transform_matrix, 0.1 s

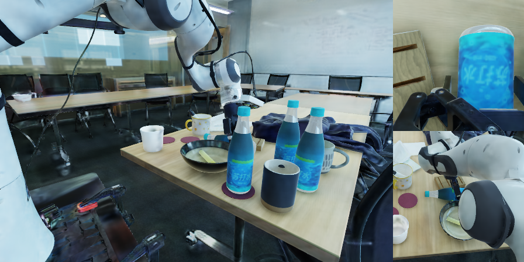R 680 95 32, -19 -41 -89, -95 -17 28, 81. Camera 91 -380 325, 60 74 -30, 78 -62 0
matrix: 0.267 -0.945 -0.189 0.680 -0.897 -0.171 -0.408 0.095 0.353 0.278 -0.893 0.032; gripper: 0.081

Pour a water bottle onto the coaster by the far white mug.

matrix: 0.247 -0.952 -0.179 0.677 -0.897 -0.155 -0.414 0.093 0.366 0.263 -0.893 0.029; gripper: 0.080
